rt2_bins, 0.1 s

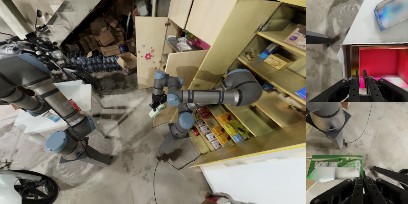R 146 -206 381, -29 7 -95, -51 83 22, 2. L 447 604 101, 1 -1 -100, 80 60 0, 15. Camera -274 -24 1078, 57 -21 -79, -21 -97 11

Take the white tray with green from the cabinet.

0 128 128 128 128 128 128 255 130 124 128 126 127 126 213
